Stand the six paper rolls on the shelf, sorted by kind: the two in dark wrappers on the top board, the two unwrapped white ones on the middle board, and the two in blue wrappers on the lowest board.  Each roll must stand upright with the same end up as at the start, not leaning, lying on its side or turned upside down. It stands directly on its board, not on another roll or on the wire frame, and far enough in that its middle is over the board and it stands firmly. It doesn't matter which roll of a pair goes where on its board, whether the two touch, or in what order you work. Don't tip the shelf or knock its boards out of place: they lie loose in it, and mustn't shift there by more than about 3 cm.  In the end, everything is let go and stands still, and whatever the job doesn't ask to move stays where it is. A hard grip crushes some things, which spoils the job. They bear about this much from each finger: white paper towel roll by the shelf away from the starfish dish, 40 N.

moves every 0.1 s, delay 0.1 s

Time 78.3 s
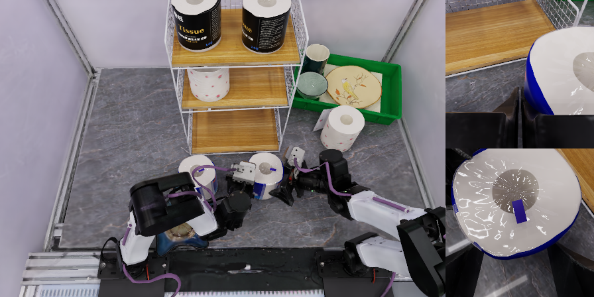C561 R534721347417542538543503590077 L515722358524512596597501476000

R479462484503504504500 L505467473500506490500
R476470474502506504500 L500477461500507490500
R475477467500507503500 L498484453499508490500
R474481463500508504500 L498489449499510490500
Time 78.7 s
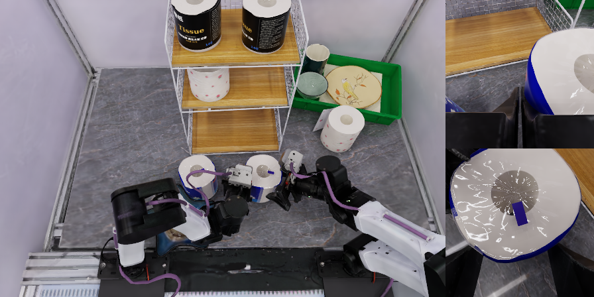C561 R531715341420543542547501588077 L511716352523511597597500477000

R474481462501508506500 L498491449498510491500
R474481465501507508500 L501493453498511490500
R473480467501506510500 L503493456498510490500
R474484473501504510500 L507498464497510490500
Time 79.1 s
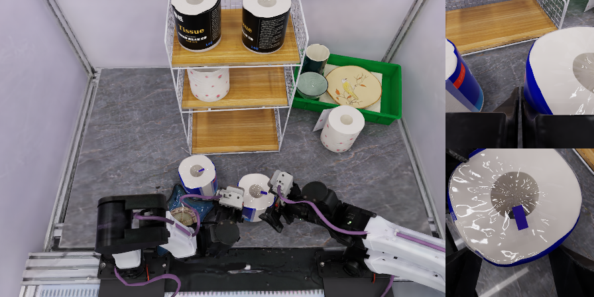C561 R525715326423547543548499587077 L506717338527511596596501473000

R475488476501501511500 L510501470497510490500
R479492484501499512500 L513506479497510490500
R480494489501498512500 L513510485497510491500
R485493493501498512500 L509509491497508491500
